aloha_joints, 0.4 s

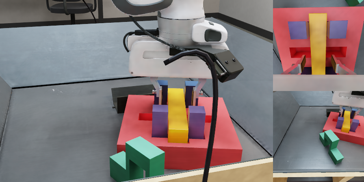R joints -11 40 1 -94 -2 135 -34, 678 -120 90, 0 0 -100, -94 34 0, 62. Camera 430 -727 390, 23 89 -39, 97 -25 0
[-0.191, 0.692, 0.020, -1.648, -0.028, 2.348, -0.586, 0.80]

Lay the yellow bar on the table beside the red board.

[-0.192, 0.730, 0.020, -1.639, -0.030, 2.376, -0.595, 0.79]
